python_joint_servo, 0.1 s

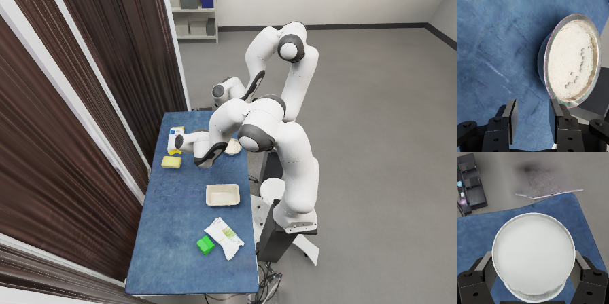R joints -14 -4 -1 -154 -58 138 88, 359 -438 138, -9 -56 -82, -99 16 0, 59. L joints -15 24 -12 -123 -39 123 5, 390 -77 96, -48 -43 -77, -58 -51 64, 28. Camera 265 714 1116, 5 -62 -78, -100 -7 -1
right.servo_j([-0.245, -0.071, -0.016, -2.695, -1.014, 2.406, 1.532])
right.gripper.move(0.059)
left.servo_j([-0.266, 0.416, -0.204, -2.145, -0.673, 2.145, 0.095])
left.gripper.move(0.028)

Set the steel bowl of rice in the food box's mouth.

left.servo_j([-0.283, 0.425, -0.230, -2.154, -0.748, 2.195, 0.055])
